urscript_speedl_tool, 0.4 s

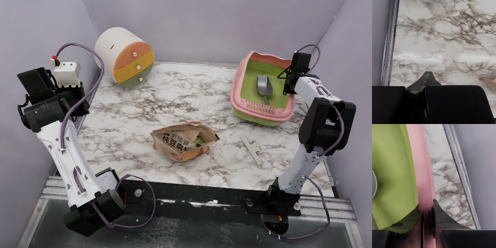R 503 693 631, 49 64 58, 87 -30 -40, 10. L -329 543 423, -1 58 81, 100 -2 2, 0. Camera 827, 1 84 54, 100 -1 0

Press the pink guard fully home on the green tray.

speedl(in_tool([0.001, 0.058, 0.038, 0.04, 0.01, -0.03]), a=5) # right
rq_move(255) # right
speedl(in_tool([0.000, 0.000, 0.000, 0.00, 0.00, 0.00]), a=5) # left
rq_move(255) # left
